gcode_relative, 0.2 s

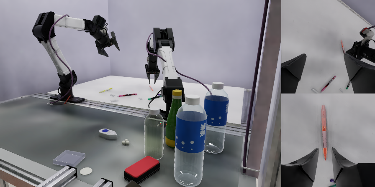R 445 -1 53, 34 22 -91, 55 -84 0, 30. L 353 243 248, 86 0 -51, 28 -84 47, 86. Camera -770 -561 325, 85 45 -26, 47 -88 0

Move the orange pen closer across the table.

T1 G91 G1 X1.3 Y2.4 Z-8.0 A0.0 B0.0 C0.0 S29.6
